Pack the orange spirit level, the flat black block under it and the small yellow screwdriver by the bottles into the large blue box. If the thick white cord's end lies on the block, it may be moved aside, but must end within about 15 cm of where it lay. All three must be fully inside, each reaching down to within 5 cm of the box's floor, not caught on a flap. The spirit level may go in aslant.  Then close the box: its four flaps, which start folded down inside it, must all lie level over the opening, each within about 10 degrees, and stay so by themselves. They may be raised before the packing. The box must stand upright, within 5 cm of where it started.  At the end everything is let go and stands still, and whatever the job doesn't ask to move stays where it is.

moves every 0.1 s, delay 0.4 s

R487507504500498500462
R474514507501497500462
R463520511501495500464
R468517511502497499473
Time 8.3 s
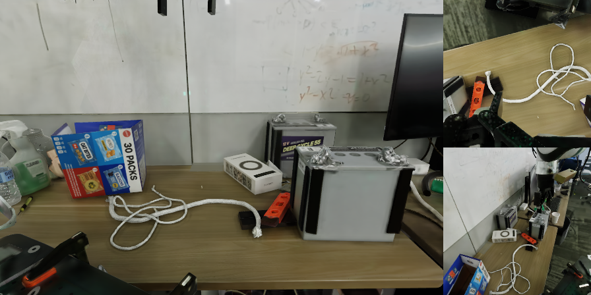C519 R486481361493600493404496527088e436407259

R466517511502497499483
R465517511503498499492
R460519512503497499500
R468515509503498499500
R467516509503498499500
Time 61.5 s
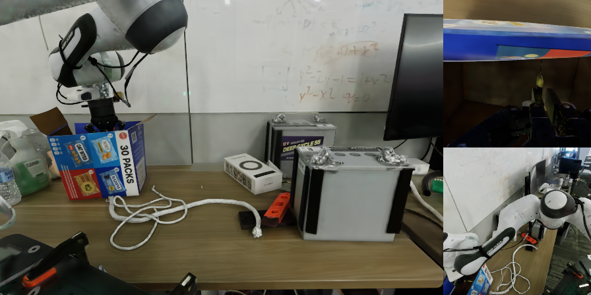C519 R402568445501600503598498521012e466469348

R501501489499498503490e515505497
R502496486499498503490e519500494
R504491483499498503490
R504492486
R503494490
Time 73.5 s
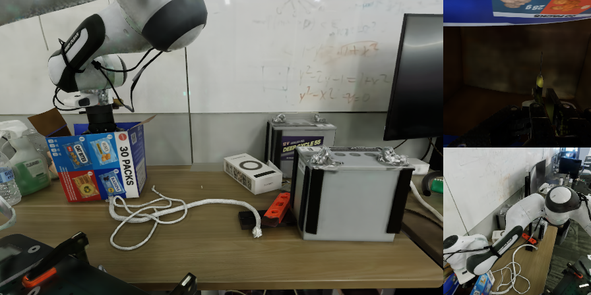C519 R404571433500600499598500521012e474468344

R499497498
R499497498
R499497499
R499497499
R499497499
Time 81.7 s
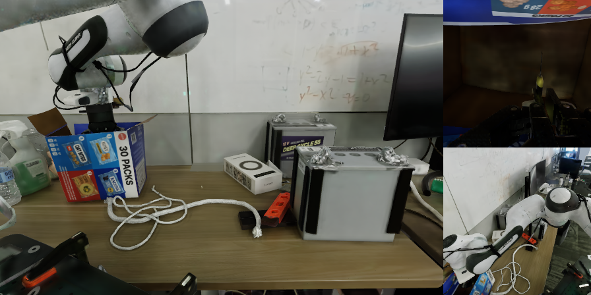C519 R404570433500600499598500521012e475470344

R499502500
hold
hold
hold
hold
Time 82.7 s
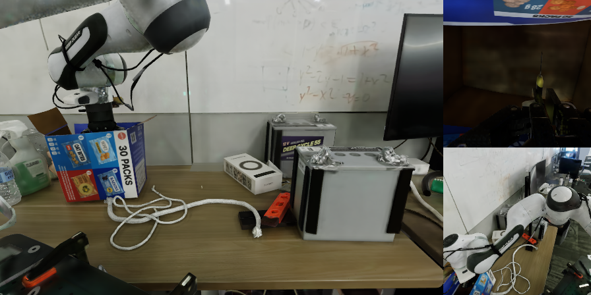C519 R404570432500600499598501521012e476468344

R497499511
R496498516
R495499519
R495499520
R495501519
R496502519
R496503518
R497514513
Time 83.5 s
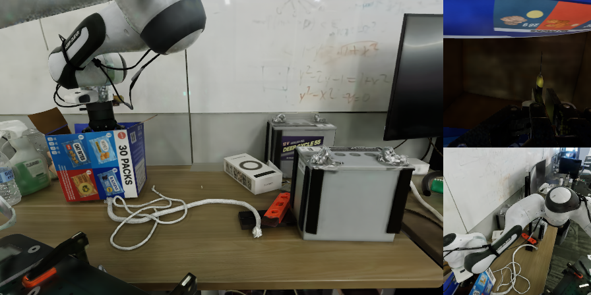C519 R404569436500600501598500520012e474469345

R498525507497499500490
R501530495496499501490
R502529488496499501490
R502522490
R502511487
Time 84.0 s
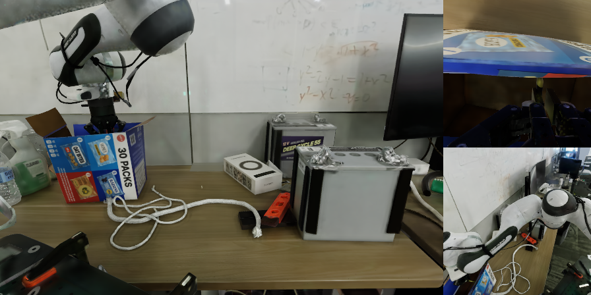C519 R403567443500600503598499520012e469469347

R502503484
R504497480
R505492477
R505492481
R504493486
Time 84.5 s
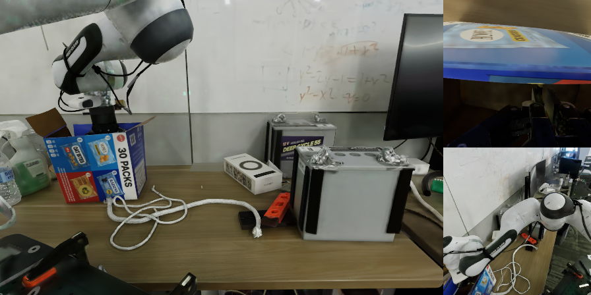C519 R403574440501600499598500520012e469472347

R502496491
R501498494
R500498495
R501499497
R501499499
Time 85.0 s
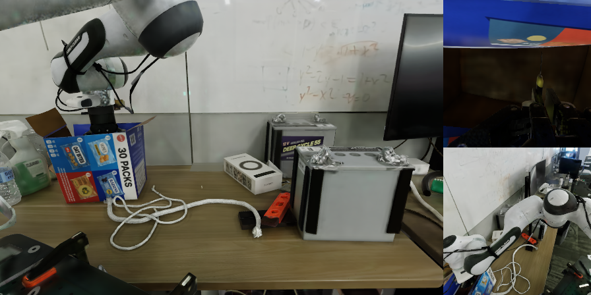C519 R404572435500600499598501521012e473470345

hold
hold
hold
R499502501
R499502500
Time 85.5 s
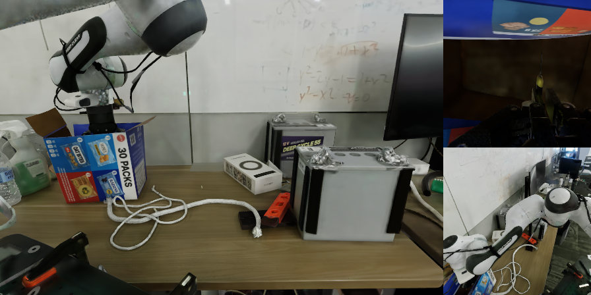C519 R404572434500600499598500521012e475469345

R499502500
R499502500
R499502500
hold
hold
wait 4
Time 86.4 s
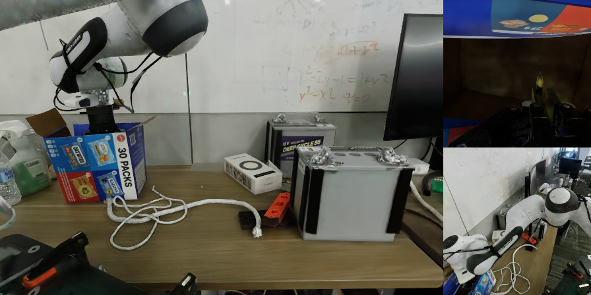C519 R404572433500600499598500521012e475470344

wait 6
R503498502500508500490
R506496505500516500490
R509495506500523500490
R510494507500526500490
R510493506500527500490
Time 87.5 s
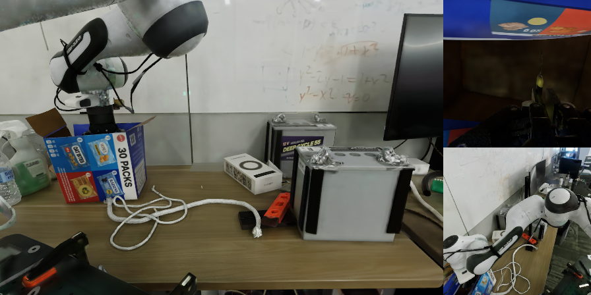C519 R404572434499600500598501520012e475470344

R510492505499527500490
R509488506499524500490
R508484506499522500490
R505473508499515500490
R502463510498509499490e486475499
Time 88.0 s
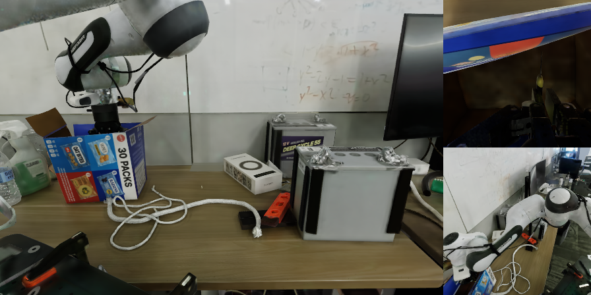C519 R407571437499600501600501492012e475470344

R500448512498504498490e482469498
R499438514499502497490
R499430511499500497490
R499427507499498497490
R502431493499498497490
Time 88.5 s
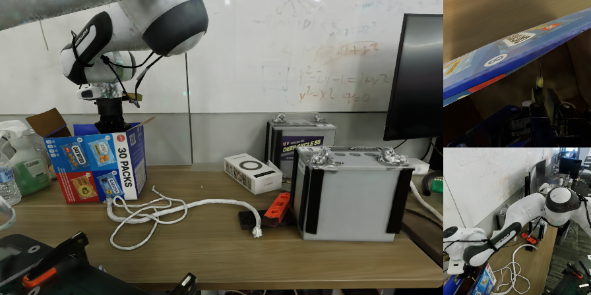C519 R409565441497600501596503471012e475468344

R505436481499497497490
R509451466499497497490
R513464454498497498490e517451466
R515479452498498497490e518455466
R516495448498498497490
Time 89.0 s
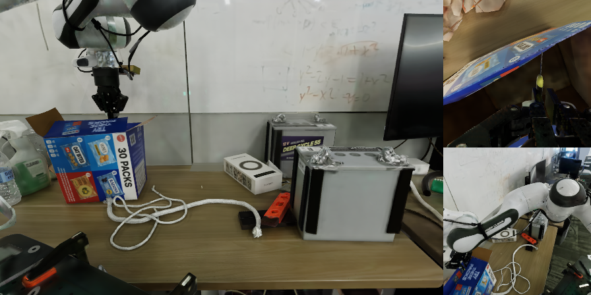C519 R408542445497600501595503468012e472459342

R514505451500499497490
R510511454
R508511462
R506512468
R505511474
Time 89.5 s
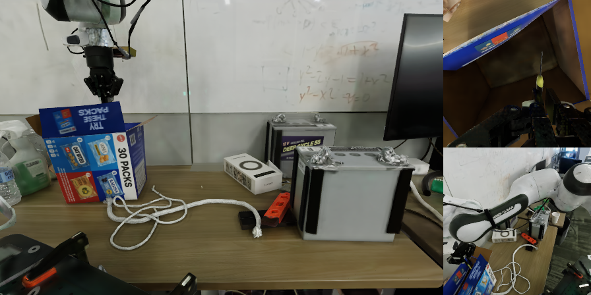C519 R410530434498600500595502470012e477449335

R504510478
R504509482
R505507485
R505506486
R506506487
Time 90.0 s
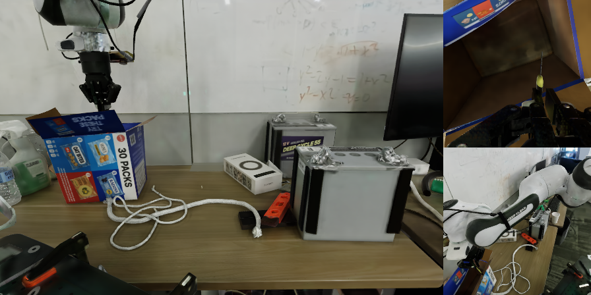C519 R412535423498600499596501470012e482445329

R506506488
R506505489
R505503492
R505502494
R504500496502500498490
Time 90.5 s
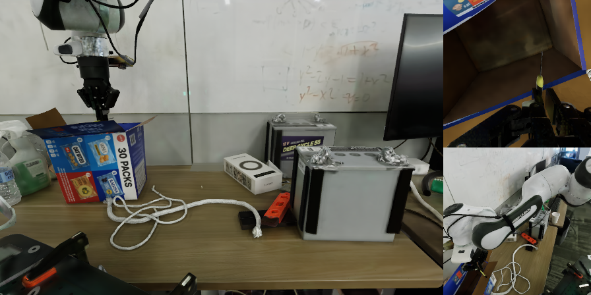C519 R412537419498600498595502470012e484445327

R504500496502500498490
R504500497502500498490
R504500497502500498490
R505500497
R505500497
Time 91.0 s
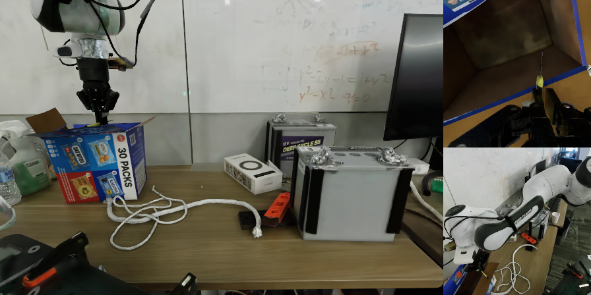C519 R412538418498600498595502470012e485444326

R504501498
R502501499
hold
R498501500
R497501500
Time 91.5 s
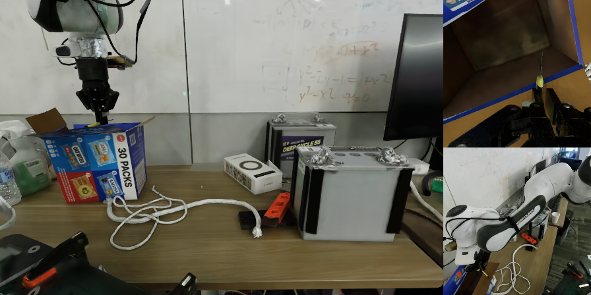C519 R413538417499600500596501471012e484442325

R497501500
R497500501
R497500501
R498500501
R498500502
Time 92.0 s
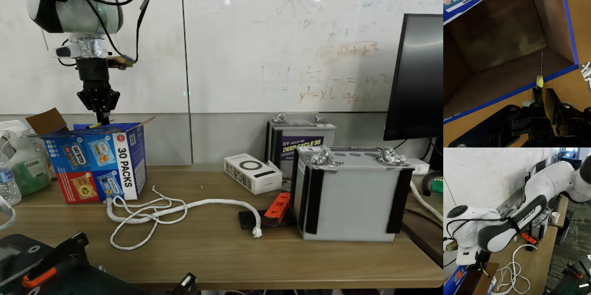C519 R414538417500600500595500470012e484441324

R498500502
R486497511500505500490
R475494520500510500490
R466492526500514500490
R462491530500516500490
R462490530499517499490
R466491529498517499490
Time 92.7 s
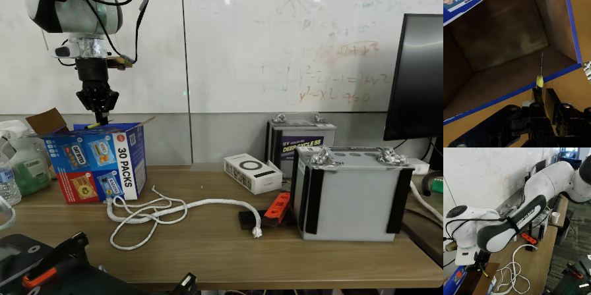C519 R412538417499600500595501468012e482441326

R479495520497512499490
R491500511497528499490
R501504504496545500490e485496503
R506506500496559500490e486491499
R508504500497565499490
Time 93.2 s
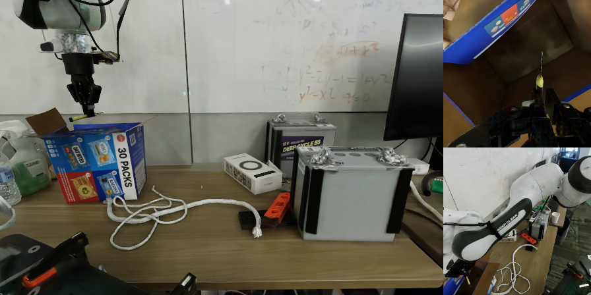C519 R397534428499600503587503451012e471443333

R506501500499568498490
R505499499499568497490
R505499498499569497490
R506500498499569497490
R506501497499569497490e477480489
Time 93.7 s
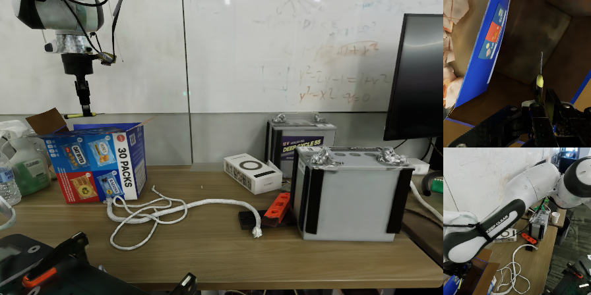C519 R395535431497600500543502410012e465442335

R506502496499569497490e476481489
R506503495499568497490
R506503494499568497490
R507505492498568497490
R507507491497569497490
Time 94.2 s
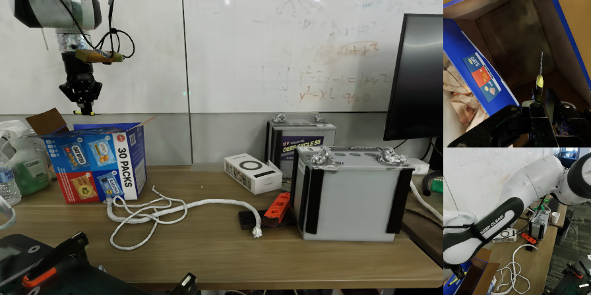C519 R395534432497600501456499410012e459437333

R508517491497554497490
R508526492498539497490e488499500
R507526491498522498490
R506530490497516498490
R506529489497514498490
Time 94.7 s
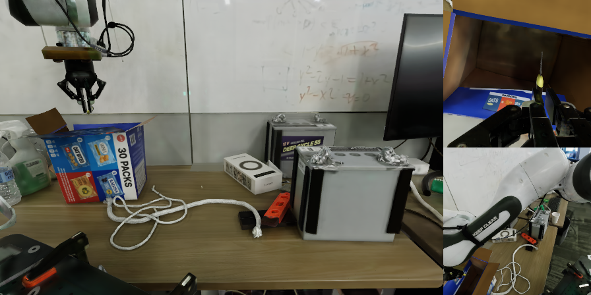C519 R396532434498600502403499476012e452432331

R505529489497513498490
R503526488496509499490
R502526488496507499490
R501526489496506499490
R500527489496506499490
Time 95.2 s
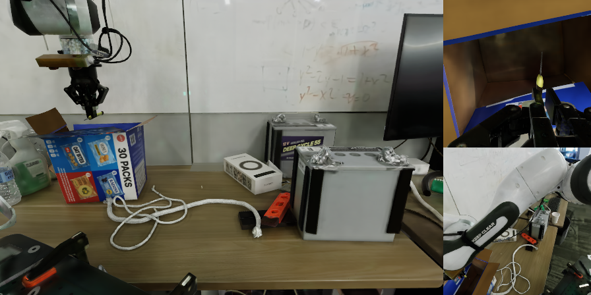C519 R397537435499600503400499507012e449432332

R500528489496506499490
R500529489496506499490
R500528489496506499490
R500526489496504499490
R499523489496502499490
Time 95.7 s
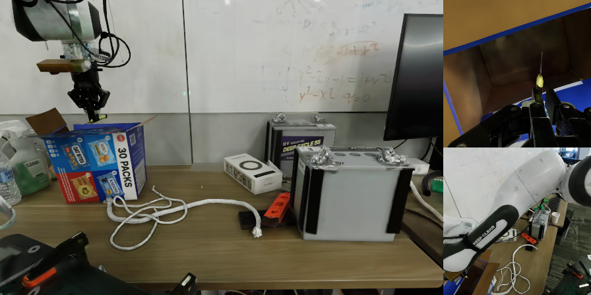C519 R398540435500600503401499517012e449433332

R499520489496501499490
R499519489496500499490
R500519489496500499490
R500519489496500499490
R500517490497499499490
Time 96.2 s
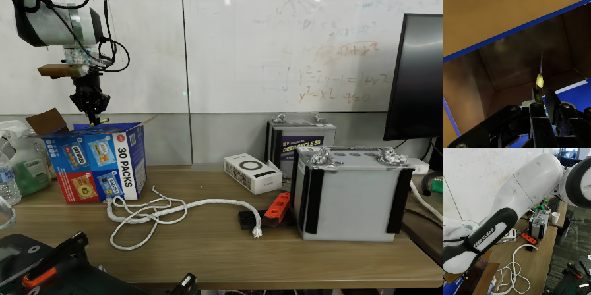C519 R398543435500600503403499523012e448434333

R501512493
R501505497
R502500500
R502497501
R501497500
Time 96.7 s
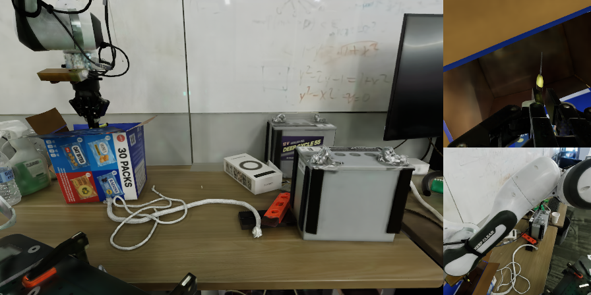C519 R398547433499600500403499523012e449435334

R501497500
R500497500
R500497500
R500497499
R500497499
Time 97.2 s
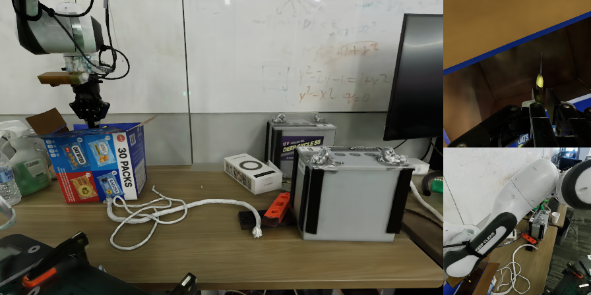C519 R398548433500600500403500522012e449435335

R501498499
R501498499
hold
hold
hold
R501501498
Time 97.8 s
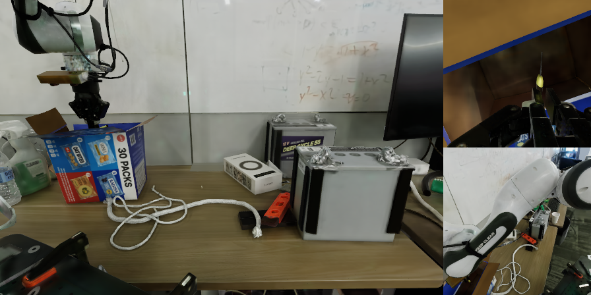C519 R398547433500600500403500522012e449435334

R501501498
R501501498
R501501498
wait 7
R500514501
R500529501
R500534502
R498545506
R496552510
R495548511
R494551511
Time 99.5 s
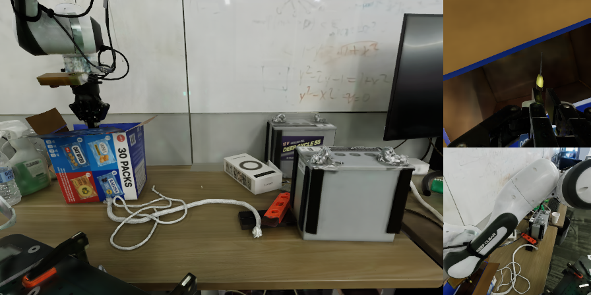C519 R399550431501600499403502522012e449436335

R493552512
R493545513
R491531521
R490518530
R489508537503499501490
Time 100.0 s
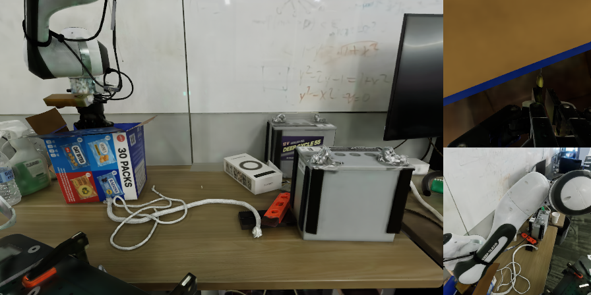C519 R400565430501600498403502522012e450442339

R490504539
R491505537
R492507535
R493509527
R493510525
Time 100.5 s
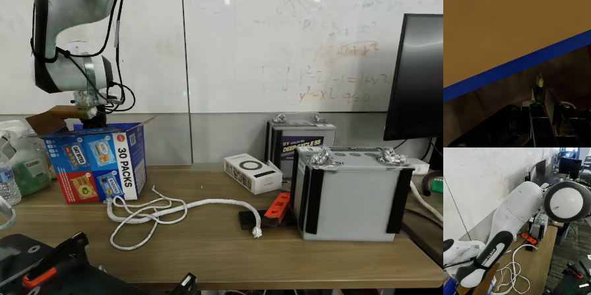C519 R398571434500600499403500523012e449448343

R494510524
R494510523
R495510520
R495507515
R496504510e486509504
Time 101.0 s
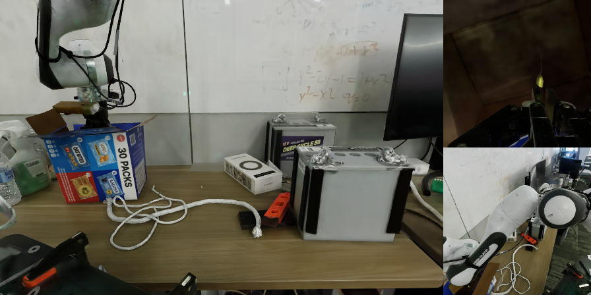C519 R397569442500600500403500524012e447453346

R497501507
R497499505
R497499504
R498499504
R499499504
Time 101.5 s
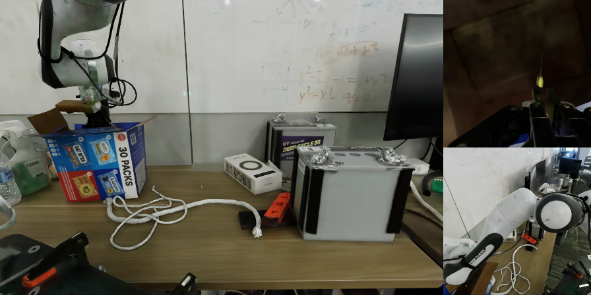C519 R397569446500600500403500524012e446455347

R499500504
R499500504
R499500504
R498500503
hold
hold
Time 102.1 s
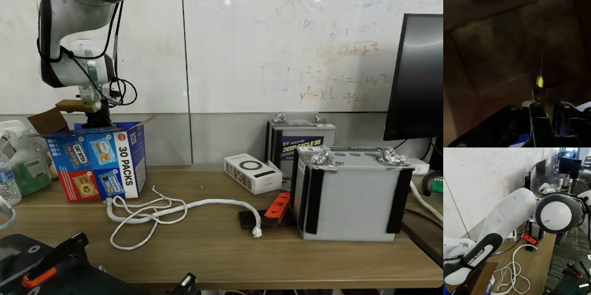C519 R396569446500600500403500523012e445455347

hold
R501501499
hold
hold
hold
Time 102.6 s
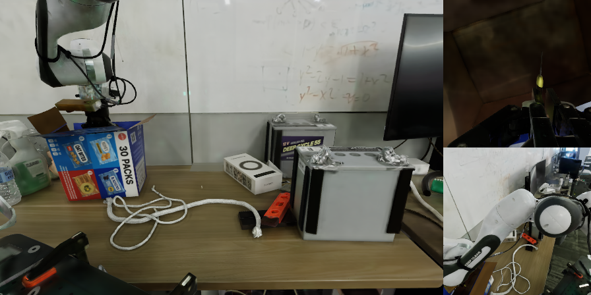C519 R396568447500600500402500521012e443455347

hold
hold
R501499493
R503497487
R504495482
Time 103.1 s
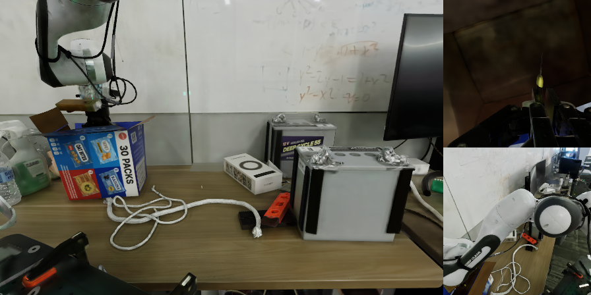C519 R396569447501600500402500521012e443455347

R505492477
R505485471504501500490
R504480467507501500490
R505468464512502499490
R507458463516502497490
R507446468516501496490
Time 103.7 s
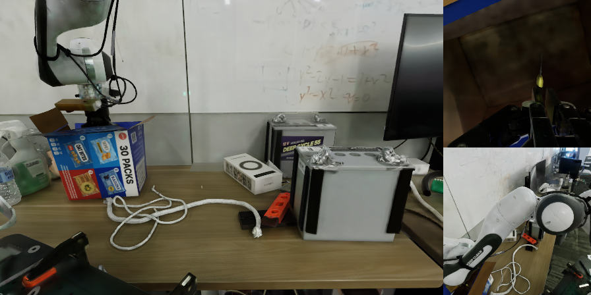C519 R397568444501600499402502521012e443452346

R507438473514501496490
R504436488509501498490
R502438502505501499490
R497449519498501501490
R494459531493500502490
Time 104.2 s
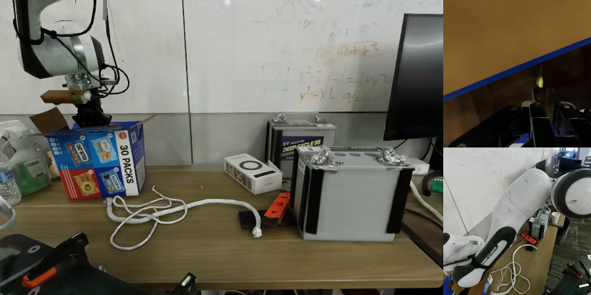C519 R397556436503599511402500521012e445437336

R490476535492500503490
R488491535493499504490
R486505529494499504490
R486511524494499504490
R488511521495500503490
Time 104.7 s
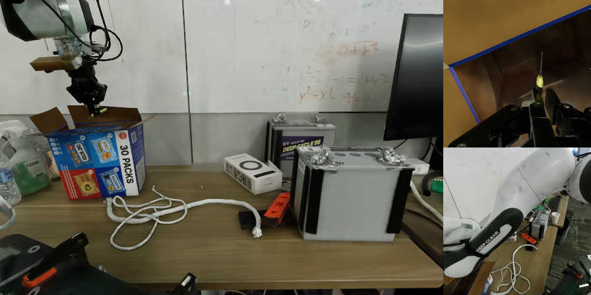C519 R399533439506599513403503522012e444429329

R489508519496500503490
R490505518497500503490
R491504518497500502490
R493503516497500502490
R493504513
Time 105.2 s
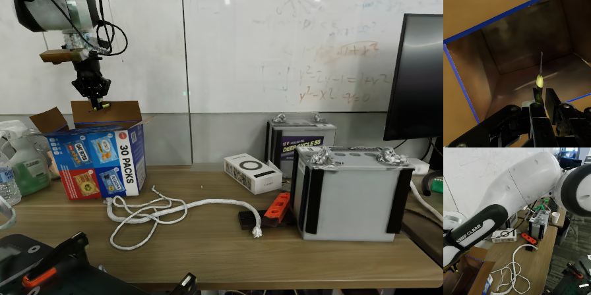C519 R397532446504600507402502522012e443436336

R494505510
R496505508
R496505507
R497505506
R497504505
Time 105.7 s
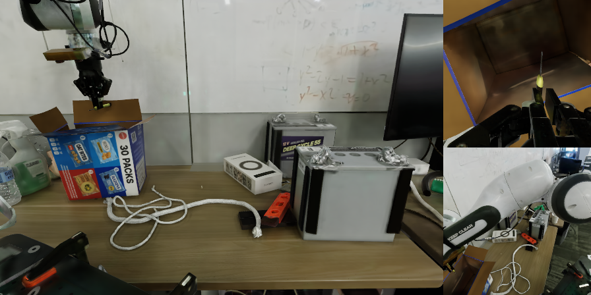C519 R396532450502600504402501522012e442441339

R498503503
R499502502
hold
hold
hold
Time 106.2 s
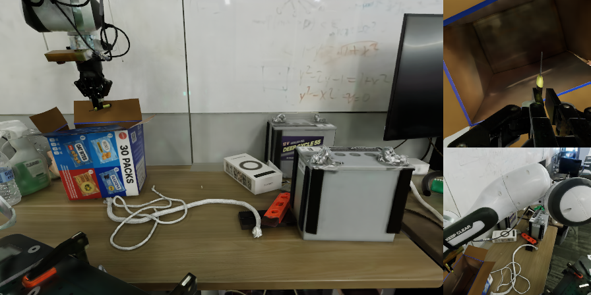C519 R395533451501600503402501522012e441443341

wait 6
R501499499500507500490
R501499499500515500490
R501499499500522500490
R501499499499526500490
R500498499499528500490
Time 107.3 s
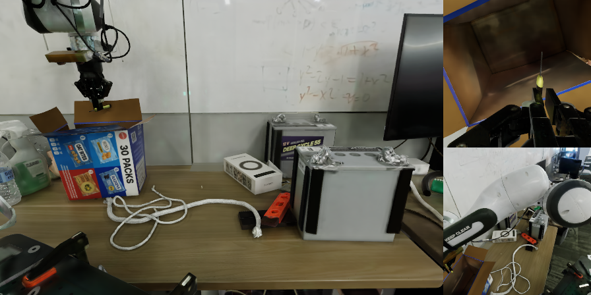C519 R395533452501600503403500522012e441444341

R499498498499529501490
R499497498499529501490
R500497498499529501490
R500497498499529501490
R500497498499530501490
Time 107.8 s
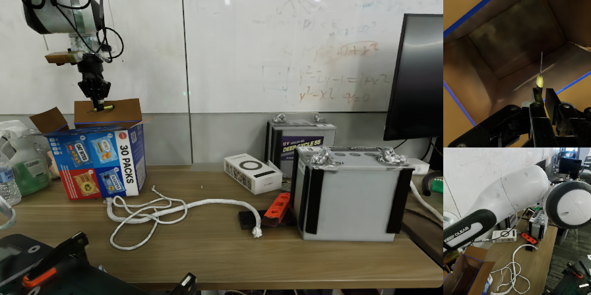C519 R395534452502600502411500545012e440444342

R500497497498530501490
R500497497498530501490
R494502488495525507490
R487508480492521513490
R483513472490518517490
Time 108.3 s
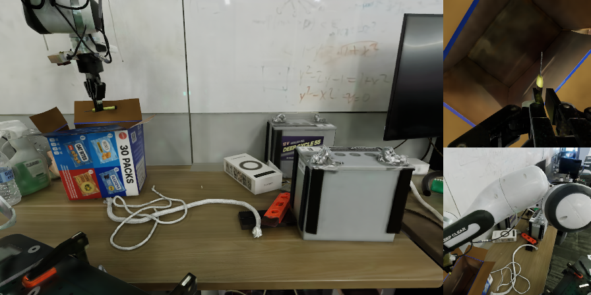C519 R395534452501600501430500572012e439445342

R483517468489517520490
R483521469490516520490
R483524470491515520490
R487533476494512515490
R489540483496509511490e511503501
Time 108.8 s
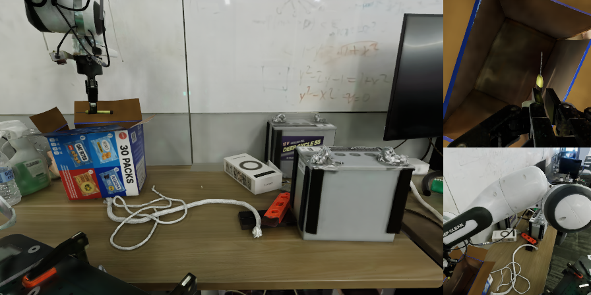C519 R391536448489599493450501587012e440445342

R491538489498507507490e506506503
R492542494499505505490
R495545498501504503490
R497546501501503502490
R498549502501503502490
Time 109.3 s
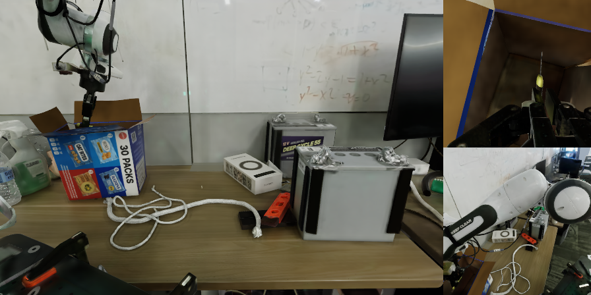C519 R387547439470594486461501592012e446445342

R498551503502502502490
R498549504502502501490
R498547504502502501490
R499542505
R499536507503502500490
